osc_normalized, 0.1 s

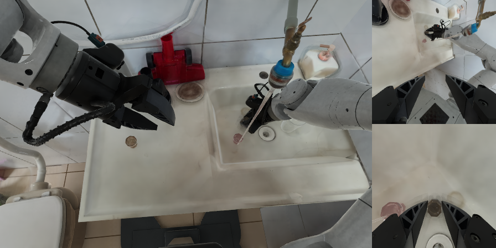R 447 -279 -78, 25 35 -90, 82 -57 0, 31. L 275 6 300, -12 -65 -75, -13 -74 66, 56. Camera 109 -27 629, 44 -3 -90, -7 -100 0

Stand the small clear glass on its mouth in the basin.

[0.001, -0.003, -0.006, 0.000, 0.000, 0.000, 0.47, 0.000, 0.000, 0.000, 0.000, 0.000, 0.000, -0.25]
